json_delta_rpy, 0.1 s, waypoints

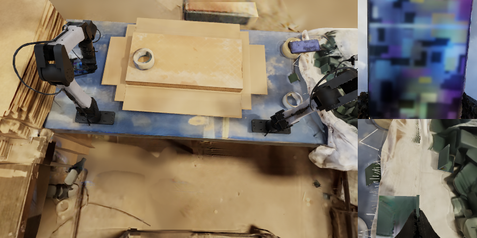R 230 -732 151, 60 5 -80, 10 -100 2, 2. L 264 508 57, -12 27 -96, 95 31 -3, 80. Camera -285 22 996, 29 0 -96, 5 -100 1

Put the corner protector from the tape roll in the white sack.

{"right": {"position": {"x": 0.5, "y": -46.0, "z": -18.3}, "rotation": {"roll": 1.4, "pitch": -0.5, "yaw": -5.4}, "grip": 0.00}, "left": {"rotation": {"roll": 0.4, "pitch": -0.1, "yaw": 0.2}, "grip": 0.41}}
